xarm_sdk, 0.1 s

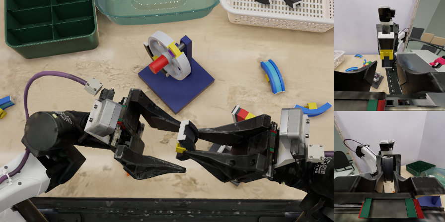R 124 -38 348, 23 91 34, 97 -20 -11, 30. L 126 -18 312, -16 -95 26, -98 19 10, 61. Camera -2 -2 848, 33 1 -94, 1 -100 -1
right.set_servo_cartesian([124.3, -38.2, 348.2, -17.4, -69.2, -85.5])
right.set_gripper_position(296)
left.set_servo_cartesian([126.2, -18.0, 311.9, 20.6, -73.9, 58.9])
left.set_gripper_position(609)

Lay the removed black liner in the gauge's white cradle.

right.set_gripper_position(156)
left.set_gripper_position(579)
